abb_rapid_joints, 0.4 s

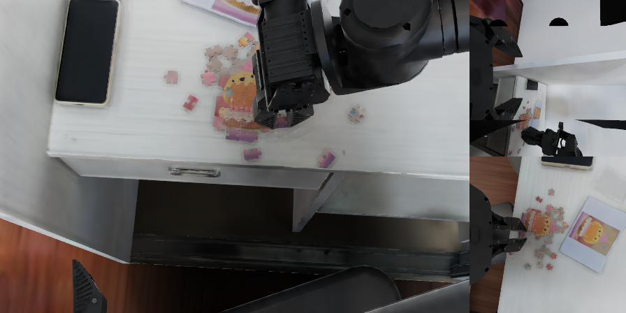R joints -80 -42 106 -111 -157 1 -70, 368 -102 42, 1 -1 -100, -19 -98 1, 19. L joints 71 9 11 -143 10 -9 -8, 267 234 157, 95 -15 -26, -16 -99 -2, 108. Camera 149 33 797, 24 -7 -97, -30 -95 0
T_ROB_R: MoveAbsJ [-80.2,-41.5,105.6,-111.3,-157.2,1.0,-69.7], vmax, fine, tool0;
T_ROB_R: g_MoveTo 18.7;
T_ROB_L: MoveAbsJ [71.5,8.5,11.2,-143.1,9.6,-8.7,-7.6], vmax, fine, tool0;
T_ROB_L: g_MoveTo 107.8;

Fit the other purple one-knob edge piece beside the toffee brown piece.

T_ROB_R: MoveAbsJ [-77.3,-38.9,104.7,-113.6,-158.0,-9.5,-71.4], vmax, fine, tool0;
T_ROB_R: g_MoveTo 15.7;
